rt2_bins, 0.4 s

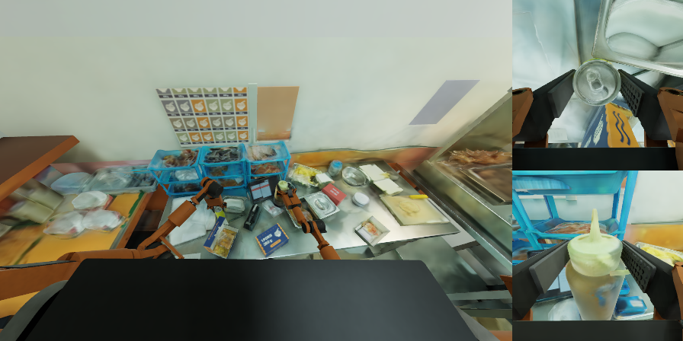R 638 -182 206, 96 18 -22, 19 -98 -1, 63. L 505 235 109, 8 1 -100, 11 -99 0, 52. Base. Camera 56 -1 961, 69 0 -73, 0 -100 1

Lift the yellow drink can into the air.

0 86 123 170 131 121 129 177 128 128 128 128 128 128 216 128 128 128
